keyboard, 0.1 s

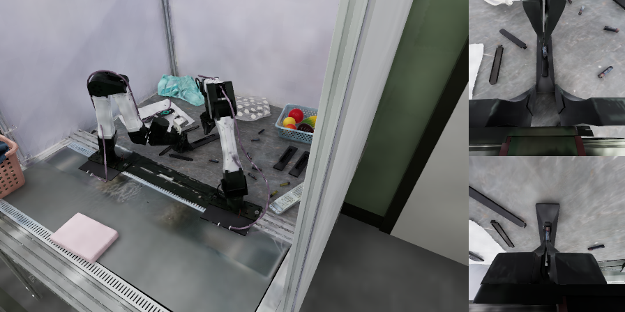R -128 854 1220, 4 100 8, 58 5 -81, 0. L -215 884 1153, 76 37 53, 57 0 -82, 44. Camera 902, 0 64 77, 100 0 0

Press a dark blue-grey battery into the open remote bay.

R> r1 w1 L> x44
